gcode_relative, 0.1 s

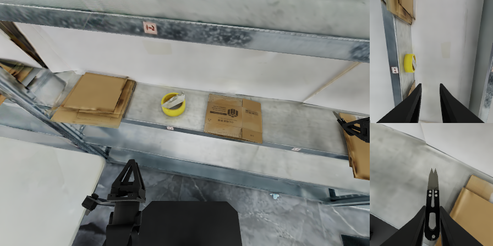R 486 -528 76, 56 14 -82, 25 -97 0, 19. L 336 166 124, 100 3 -1, 1 0 100, 25. Base. Camera 217 23 565, 49 1 -87, 0 -100 0

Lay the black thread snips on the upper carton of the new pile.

T1 G91 G1 X-7.4 Y-12.7 Z0.1 A-0.1 B0.2 C-2.2 S13.3
T2 G91 G1 X0.0 Y0.0 Z0.0 A0.0 B0.0 C0.0 S25.9
